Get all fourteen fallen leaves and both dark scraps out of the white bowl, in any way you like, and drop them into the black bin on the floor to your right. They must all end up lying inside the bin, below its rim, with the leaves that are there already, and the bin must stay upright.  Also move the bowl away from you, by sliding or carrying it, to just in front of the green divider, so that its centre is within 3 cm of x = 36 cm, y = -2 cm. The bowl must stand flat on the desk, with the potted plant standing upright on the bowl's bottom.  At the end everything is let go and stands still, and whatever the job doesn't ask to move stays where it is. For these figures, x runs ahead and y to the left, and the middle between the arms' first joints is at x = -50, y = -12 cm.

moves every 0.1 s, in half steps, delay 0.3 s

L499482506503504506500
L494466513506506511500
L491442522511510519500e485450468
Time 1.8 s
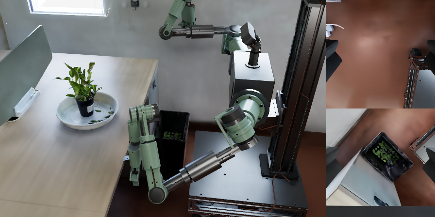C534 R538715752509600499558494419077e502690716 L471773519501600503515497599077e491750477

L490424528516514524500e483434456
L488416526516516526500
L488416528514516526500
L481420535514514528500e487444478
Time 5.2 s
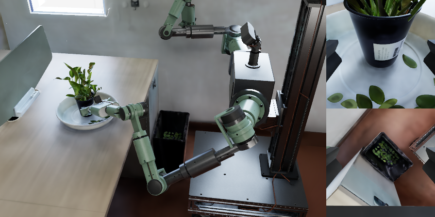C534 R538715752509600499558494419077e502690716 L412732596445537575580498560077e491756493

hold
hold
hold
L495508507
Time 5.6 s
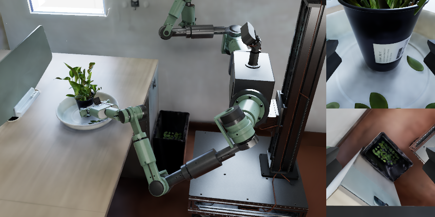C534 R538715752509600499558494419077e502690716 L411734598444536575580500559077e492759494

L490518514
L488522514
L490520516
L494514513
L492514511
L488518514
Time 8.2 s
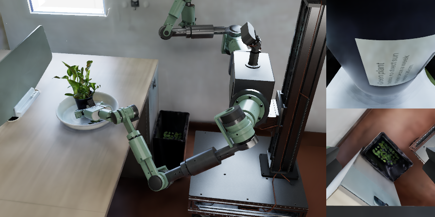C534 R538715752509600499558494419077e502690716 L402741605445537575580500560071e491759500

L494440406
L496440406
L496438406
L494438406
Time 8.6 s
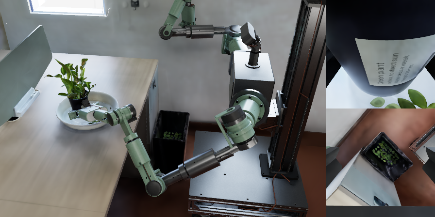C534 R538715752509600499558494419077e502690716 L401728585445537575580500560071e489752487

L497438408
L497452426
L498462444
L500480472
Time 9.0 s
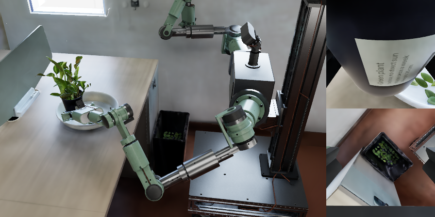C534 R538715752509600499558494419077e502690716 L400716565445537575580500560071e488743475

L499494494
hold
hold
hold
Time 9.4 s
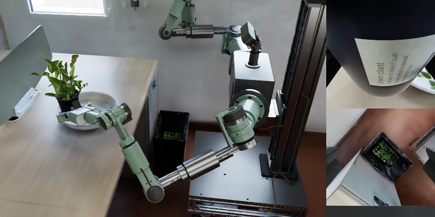C534 R538715752509600499558494419077e502690716 L399709554444536574580500560071e489738469

Re500496498
R504500499496498501500e503486490
R508502497492498503500e505470479
R507504495490496503500e508456469
R505506495488492504500e512444458
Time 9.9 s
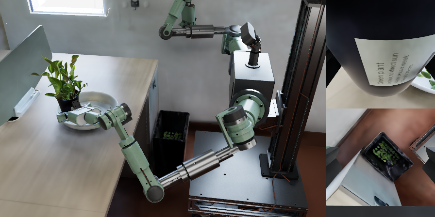C534 R538715752509600498558494419077e502689715 L399709554444537574580500560071e489738469

R501510494487490506500e519432451
R493514491487488508500e526422444
R484518488487486510500e535416438
R472520486490484512500e545410435
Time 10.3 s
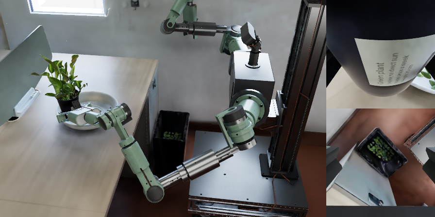C534 R540716751506599491561489421077e504679708 L399709554444536574580500560071e489738469

R459520480492482515500e557410431
R445520470494480517500e566410428
R431516460497482519500e576414428
R422510451499482522500e585418429
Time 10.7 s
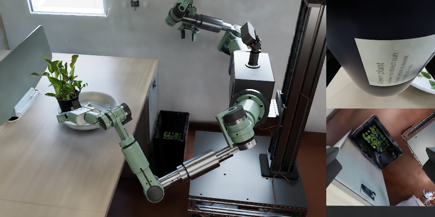C534 R536720749500598483569487429077e513661695 L399709554444536574580500560071e489738469

R417504441502484524500e591426434
R415496432502486524500e594434438
R418486425502486524500e595444446
R424480422501488522500e592454452
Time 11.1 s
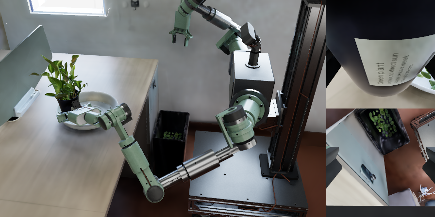C534 R521724740489597480579497438077e529644681 L399709554444536574580500560071e489738469

R432476423501490520500e585462459
R445476429501492518500e574472467
R459478439500496516500e561480473
R471482456500498512500e546486481
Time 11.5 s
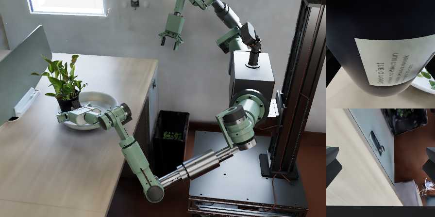C534 R504722724475595480583510445077e548632669 L399709554444536574580500560071e489738469

R482488474499498508500e525492492
R493496491e508498499
hold
hold
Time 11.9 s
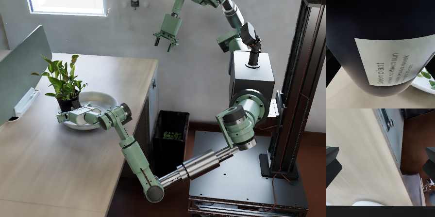C534 R496718713466592479583519448077e560628664 L399709554444536574580500560071e489738469

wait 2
R496500499e498500500
R482504499502500502500e498500500
R464510499503502504500e496502501
R445512496503504506500e492502501
R428516490503506508500e494504499
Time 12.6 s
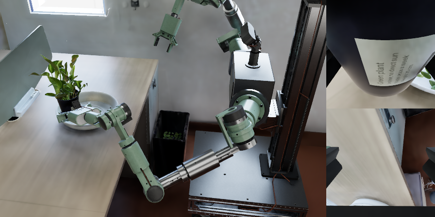C534 R494718713464591479583520448077e560628664 L399709554444536574580500560071e489738469

R413516483504508512500e494504499
R401516472500512514500e492504499
R391514459496514517500e490504501
R383512446493516519500e488504502
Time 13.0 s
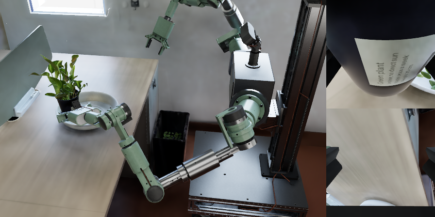C534 R481720711459589483580526445077e559629664 L399709554444536574580500560071e489738469

R381510435489518520500e488504504
R383506422483522519500e486502504
R388502413477526520500e486502504
R399500406472528518500e487502506
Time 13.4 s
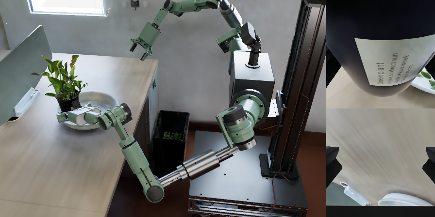C534 R456723701445582485568534435077e557630664 L399709554444536574580500560071e489738469

R411498404466534515500e487500508
R425496404461536512500e487500508
R440500408457538508500e487500508
R457504411454542503500e485500510
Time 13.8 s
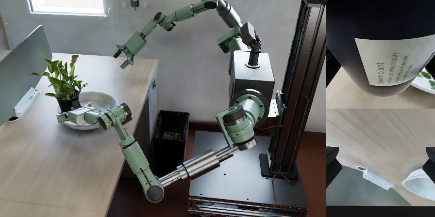C534 R432723682431570484548528417077e554630665 L399709554444536574580500560071e489738469

R474508419453542497500e488498512
R487514425454540493500e488498512
R502520431456542488500e488498512
R515524437459540484500e488498512
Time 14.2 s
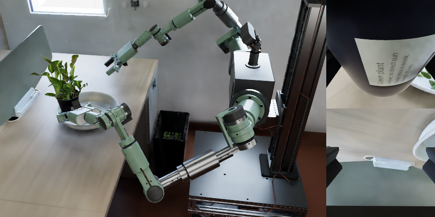C534 R420723662423562485518499402077e551630667 L399709554444536574580500560071e489738469

R526528440459538482500e488498514
R532528445465534481500e490498512
R535526450475524481500e490498512
R536522456473524482500e491498509
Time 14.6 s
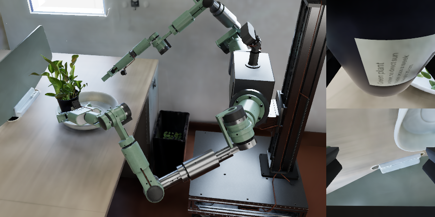C534 R421728647425565489484465408077e549630669 L399709554444536574580500560071e489738469

R531518465479520483500e493500507
R525512474486514488500e495500505
R514508486491508493500e497500505
R505502495e498500502
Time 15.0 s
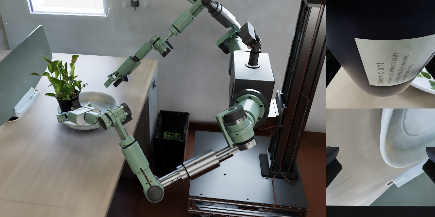C534 R429733637432572489461451422077e547629671 L399709554444536574580500560071e489738469

hold
hold
hold
hold
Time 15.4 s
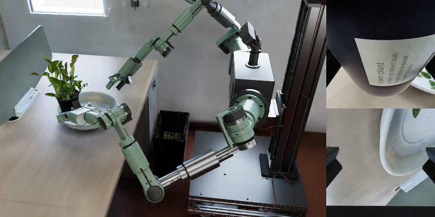C534 R431734635435575488455449427077e546629672 L399709554444536574580500560071e489738469

R490508499500500500460
R481516497500500500460
R481520497500500500461
R488514498502500500481
R488516498
R484520498
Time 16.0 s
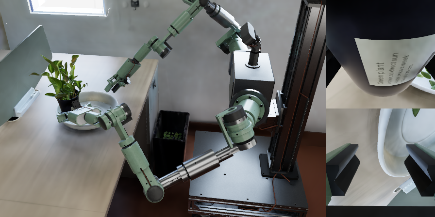C534 R429736634435575488455448427037e544631672 L399709554444536574580500560071e489738469

R481522497
R481520497
R483522496
R483522496
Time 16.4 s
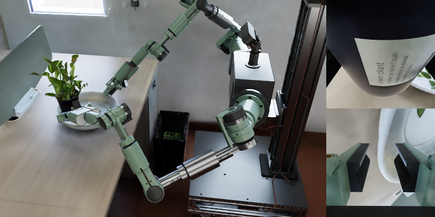C534 R426740634435575488454449427026e540634671 L399709554444536574580500560071e489738469

R483522496
R481520497
R490512497e485510508
R498504498500500500474
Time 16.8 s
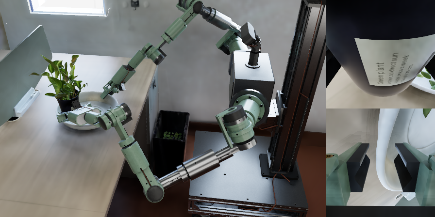C534 R422744633435575488454449427026e537639670 L399709554444536574580500560071e489738469

R500500500500498500474
R500500500498500500485
R500500500498502500494
R500500498498500500494
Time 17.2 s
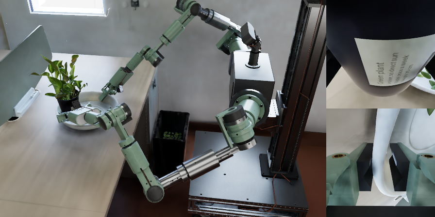C534 R420746633435575489455450426011e534641670 L399709554444536574580500560071e489738469

R500500500498500500494
R500496500
R500492500
R500478500
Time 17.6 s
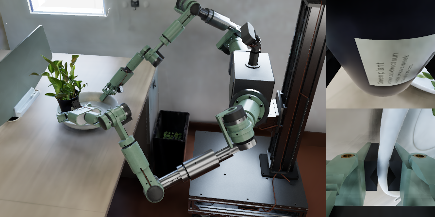C534 R420747633435575488456450426007e534641671 L399709554444536574580500560071e489738469

R500464500
R505448503500502500494
R511438508502504500494
R533440519506506497494
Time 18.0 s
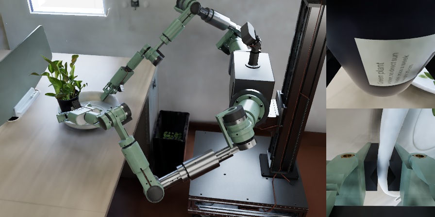C534 R421745634436576489455451425007e535639672 L399709554444536574580500560071e489738469

R551442531507508495494
R560444538509510493494
R563444541511512492494
R565446541511510494494
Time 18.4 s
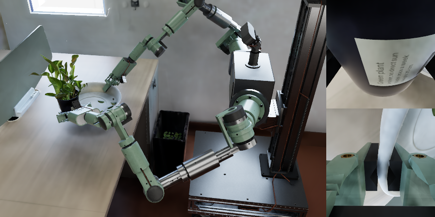C534 R427733637437577494451455425007e540632676 L399709554444536574580500560071e489738469

R565446541511510494494
R565444541511510492494e544464522
R567446541511510492494e544468522
R562448539509510495494
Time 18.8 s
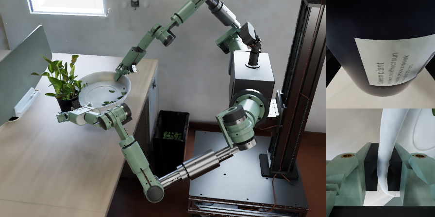C534 R441722646442581506442465426007e550623679 L399709554444536574580500560071e489738469

R558450538509510495494
R542464526508508497494
R524478515504504497494
R509488507
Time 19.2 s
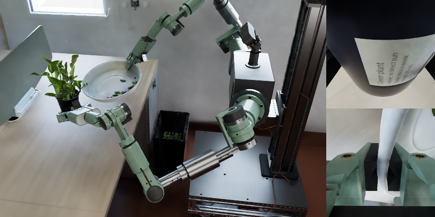C534 R455711655448584518435475429007e559617682 L399709554444536574580500560071e489738469

R500496502
hold
hold
hold
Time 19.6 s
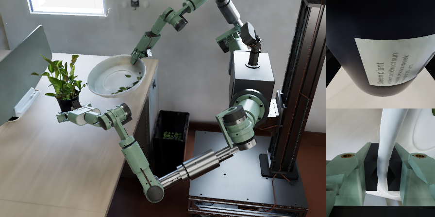C534 R460707658450584522432478430007e563614683 L399709554444536574580500560071e489738469

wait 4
R514502512500506498494e506498499
R549504545501520494494e520490509
R598508587502534486494e536480523
R642506617503548479494e552472535
R681502631504558475494e563470541
R712496633508562471494e572470548
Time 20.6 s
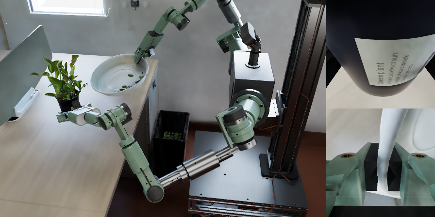C534 R469708664456586526425480437007e566613685 L399709554444536574580500560071e489738469

R731488626510564470494e576474551
R732480609512560472494e578478551
R717474589514554472494e572484548
R686472568512544474494e559490542
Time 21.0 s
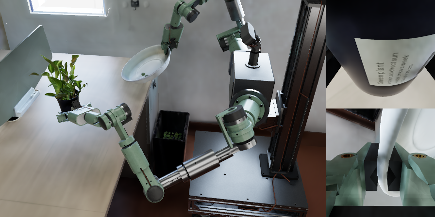C534 R510708693490589543403499478007e579607694 L399709554444536574580500560071e489738469

R640476546509530480494e547494533
R582484524506516489494e529498520
R530494510503506495494e511500506
R505498503
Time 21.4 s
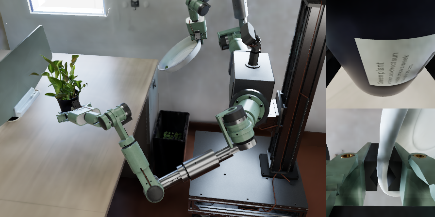C534 R553703711524583550403518517007e593603703 L399709554444536574580500560071e489738469

hold
hold
hold
R498516500499498494494e481500497
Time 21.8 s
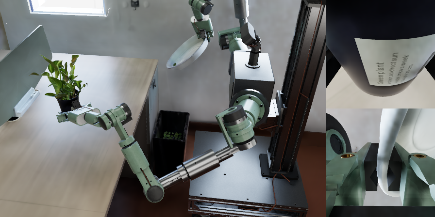C534 R560701713529582550405521522007e596603705 L399709554444536574580500560071e489738469

R492562499495492481494e427506484
R492614499489488463494e369518473
R506644501485488454494e331538466
R527646504487488453494e330554468
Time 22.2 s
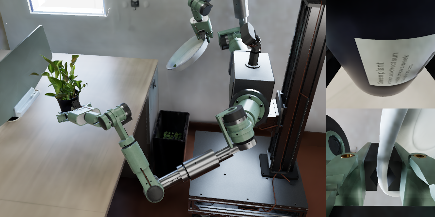C534 R559705713532581549405524520007e591604704 L399709554444536574580500560071e489738469

R541622506488490459494e357560475
R535574505490496473494e411544487
R516526502496500488494e467518497
R504504501
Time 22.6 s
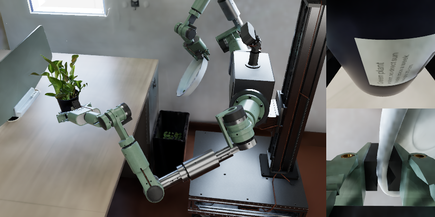C534 R562734713551573545416554508007e561611699 L399709554444536574580500560071e489738469

hold
hold
hold
hold
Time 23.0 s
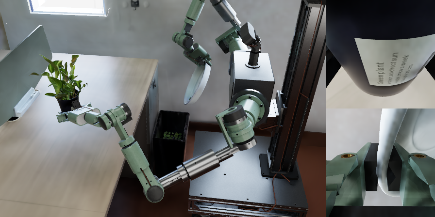C534 R565740713557570543421561506007e551616697 L399709554444536574580500560071e489738469

R492498503500496498494e495504495
R467496509503488493494e477518479
R436496518508478485494e450540463
R412496523513470476494e428562448
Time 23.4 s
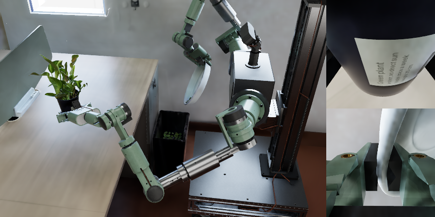C534 R565740714557570544421561505007e550617696 L399709554444536574580500560071e489738469

R394496524516466471494e418582439
R385500517515464467494e418598435
R386502507517464463494e422612435
R392504496519468461494e430620435
